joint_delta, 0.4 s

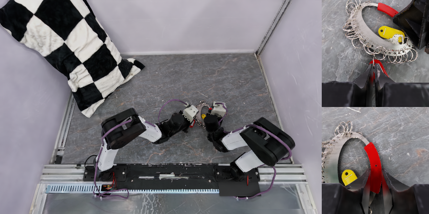R joints 35 87 11 45 43 21, 291 -225 19, 91 -18 -39, -19 -98 0, 18. L joints -61 116 49 46 -10 -4, 265 -115 26, 60 -71 -37, -76 -65 1, 1. Camera -167 14 956, 48 3 -88, 1 -100 -3

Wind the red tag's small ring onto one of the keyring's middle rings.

R503504506484459495482 L502495500503506501499
